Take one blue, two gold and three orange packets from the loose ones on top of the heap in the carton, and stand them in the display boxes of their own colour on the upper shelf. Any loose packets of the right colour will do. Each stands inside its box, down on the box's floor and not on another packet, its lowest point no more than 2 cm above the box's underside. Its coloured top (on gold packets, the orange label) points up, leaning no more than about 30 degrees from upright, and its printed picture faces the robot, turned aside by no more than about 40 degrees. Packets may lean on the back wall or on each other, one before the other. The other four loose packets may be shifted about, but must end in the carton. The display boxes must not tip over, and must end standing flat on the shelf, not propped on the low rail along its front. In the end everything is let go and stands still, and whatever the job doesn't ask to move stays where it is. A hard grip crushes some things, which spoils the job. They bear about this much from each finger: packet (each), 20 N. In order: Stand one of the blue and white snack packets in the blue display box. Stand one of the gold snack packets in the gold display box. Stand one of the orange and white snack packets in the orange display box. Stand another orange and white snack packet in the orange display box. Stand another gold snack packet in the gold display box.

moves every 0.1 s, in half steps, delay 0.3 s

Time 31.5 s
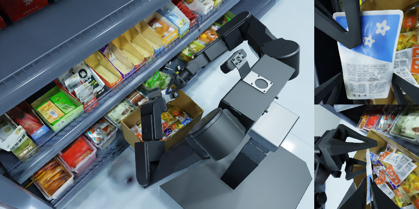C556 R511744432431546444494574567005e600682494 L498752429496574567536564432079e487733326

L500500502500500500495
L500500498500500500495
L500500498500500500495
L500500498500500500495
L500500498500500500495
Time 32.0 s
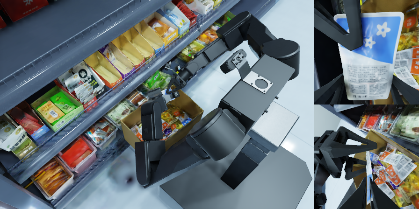C556 R511744432431546444494574567005e600682494 L498752429496574567536564432069e487733326

L500500498500500500495
L498500498500500500495
L498500498500500500495
L500500500500500500495
L500500500500500500495
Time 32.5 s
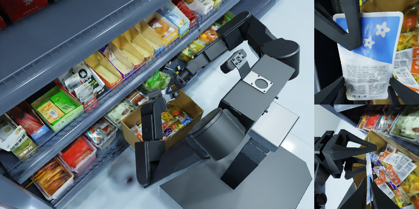C556 R511744432431546444494574567005e600682494 L498752429496574567536564432059e487733326

L500500500500500500495
L500500500500500500507
hold
hold
hold
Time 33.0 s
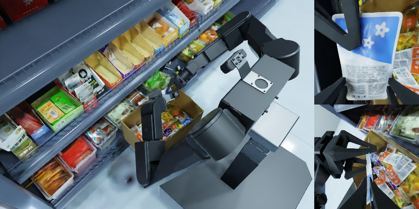C556 R510744432431546444494574567005e600682494 L498752429496574567536564432057e487733326

R502502500500500500528
R500500500500500500528
R500502500500500500519
hold
hold
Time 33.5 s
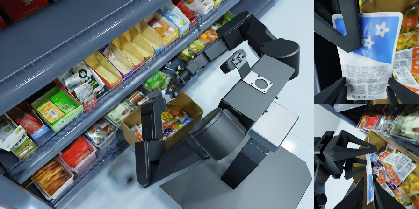C556 R510744432431546444494574567021e600682494 L498752429496574567536564432057e487733326

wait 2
R530482523
R559462548
R552430552512496520512 L511470504498502476500
R522408531524492542512 L520440509496506452500
R506398497525486550518e551480501 L503414526499500449500
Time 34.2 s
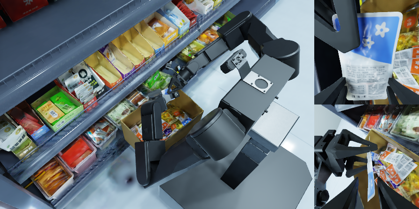C556 R514743434432545443493574567031e602681494 L498752429496574567536564432057e487733327

R507392495525484550512e553482499 L497416529497500448500
R512396510525488550518 L500432520493500450500e447456524
R514406510525488548513 L503436516493502448500
R511404506525488548519 L503438508491504451500
R506394511527488550513 L502440510489502451500
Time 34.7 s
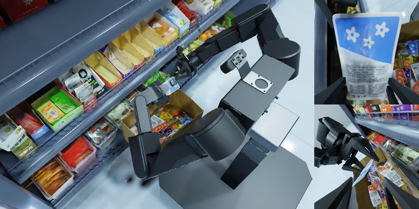C556 R519721440423531444464551578053e618672496 L506735431533569564555541427057e484730333

R510396510529488550518 L508436513491504449500
R510398510527488550512e537488493 L508436513491504449500
R507434505515494530508e526498495 L497468509493502473500
R503472504504500511500 L491498504
R509508494 L490506500
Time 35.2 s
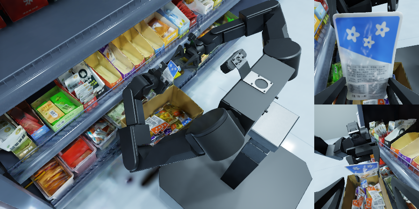C556 R521699442421511440441510580079e626667495 L511715434567546558563506423057e475722337

R507508495 L492504499
R507508495 L492504499
R508508497 L492504499
R508506497 L494502499
R504502497 L496502501
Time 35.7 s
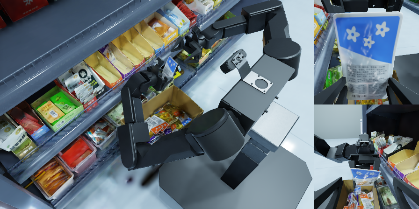C556 R521692443421506439439500579083e629666495 L512712434571541557562499422057e474720338

hold
hold
hold
hold
R488502490497508496500
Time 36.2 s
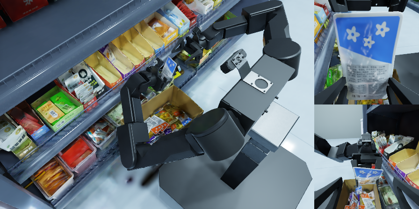C556 R521693443421506439439501579083e629667495 L511713434571542557563500422057e473720338

R478500481495512495500
R488498470491504497500
R486496466494498499500
R483498475
R482496477
R487496482
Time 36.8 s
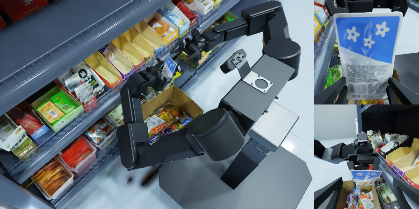C556 R519693441417507445445503584083e628668495 L511713434571542557563500422057e473720338

R487496484
R485496484
R483496483
R482496481
R488498488
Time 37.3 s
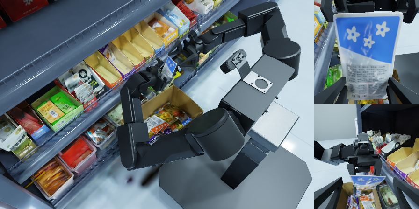C556 R516693439417507445445504583083e625669495 L511713434571542557563500422057e473720338

R492496489
R495498495
R495498493
R495498495
R495498495
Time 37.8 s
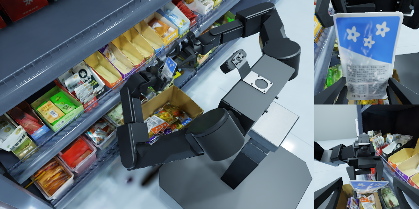C556 R514693437417506444445504583083e622670495 L511713434571542557563500422057e473720338

R495498495
R496498499
hold
hold
hold
R498498502500502500495
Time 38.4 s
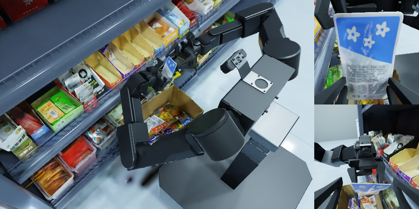C556 R514693436418506444444505583083e621670496 L511713434571542557563500422057e473720338

R500498500500502500495
R500498500500500500495
R502498498500500500495
R500498500500500500495
R502500498500500502495
R502500500500500502495
R502500498500500500495
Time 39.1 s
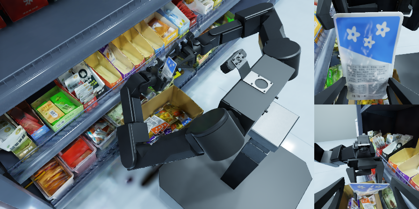C556 R514693437417506445445505583075e621670496 L511713434571542557563500422057e473720338

R502500498500500500495
R502498498500500500495
R500500500500500500495
R500500500500500500495
R500500502500500500495
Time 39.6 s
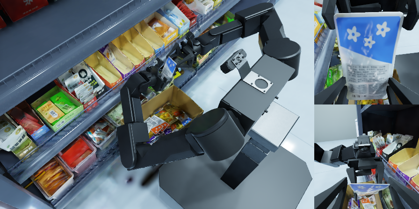C556 R514693436417506444445505583066e621670496 L511713434571542557563500422057e473720338

R500500500500500500495
R500500500500500500495
R502500500500500500495
R502500500500500500495
R502500500500500500495
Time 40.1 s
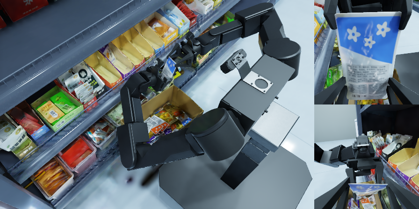C556 R514693437417506445445505584058e621670496 L511713434571542557562500422057e473720338

R500500500500500500507
hold
hold
hold
L500500500500500500524
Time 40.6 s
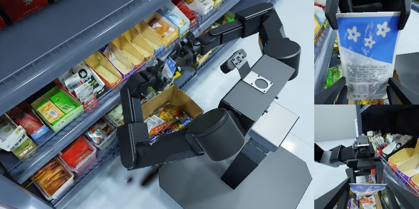C556 R514693437417506445445505584057e621670496 L511713434571542557562500422057e473720338

L500498500500500500524
L500500498502500502515
hold
hold
L504500497
